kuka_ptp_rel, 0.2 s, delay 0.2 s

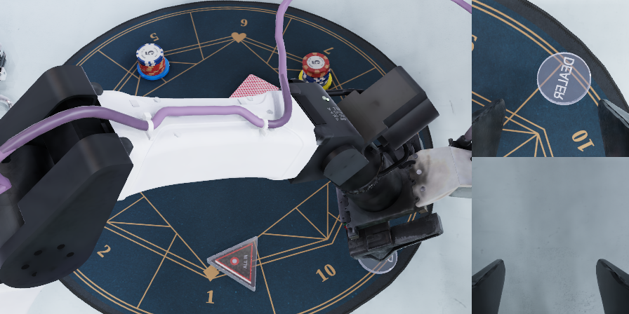R joints -11 67 50 -39 -1 -2, 272 -357 138, 56 -9 -82, -16 -99 0, 67. L joints -60 123 93 -29 14 23, 229 -143 64, 5 -56 -83, -100 -7 -2, 66. Camera -127 16 731, 56 2 -83, 4 -100 0

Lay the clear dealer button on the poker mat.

R: GRIP(68.0)
L: PTP_REL {A1 -0.04, A2 -0.07, A3 -0.08, A4 0.11, A5 -0.12, A6 -0.20}
L: GRIP(67.4)
